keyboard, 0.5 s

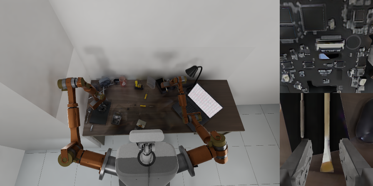R 259 1321 789, -8 92 37, 98 -1 21, 22. L -409 1384 600, -7 100 3, 62 2 78, 73. Camera 1446, -1 88 47, 100 1 0

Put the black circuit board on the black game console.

L> f5 k1 z11
